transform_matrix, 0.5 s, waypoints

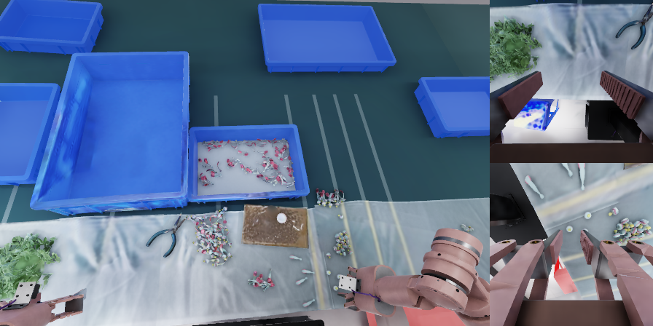R 361 -194 49, 1 -1 -100, 94 -34 1, 28. L 390 452 129, 27 3 -96, 1 -100 -3, 81. Camera 388 105 755, 43 -8 -90, -6 -100 6
right matrix: 0.341 0.940 0.009 0.361 0.940 -0.341 -0.012 -0.194 -0.009 0.012 -1.000 0.049; gripper: 0.028
left matrix: 0.963 0.011 0.269 0.390 0.003 -1.000 0.031 0.452 0.270 -0.029 -0.963 0.129; gripper: 0.081

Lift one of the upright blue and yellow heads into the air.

right matrix: 0.341 0.940 0.009 0.360 0.940 -0.341 -0.011 -0.188 -0.007 0.012 -1.000 0.025; gripper: 0.023
left matrix: 0.963 0.011 0.268 0.390 0.003 -1.000 0.031 0.452 0.269 -0.029 -0.963 0.129
